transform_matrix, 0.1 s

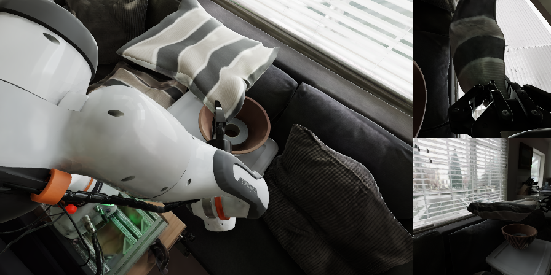R 426 -163 557, 74 66 15, -6 -15 99, 22. Camera 110 -396 1119, 34 30 -89, 66 -75 0
matrix: -0.673 -0.062 0.737 0.426 0.737 -0.148 0.660 -0.163 0.068 0.987 0.145 0.557; gripper: 0.022

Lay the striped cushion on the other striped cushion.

matrix: -0.734 -0.046 0.677 0.412 0.677 -0.110 0.727 -0.112 0.041 0.993 0.112 0.547; gripper: 0.000
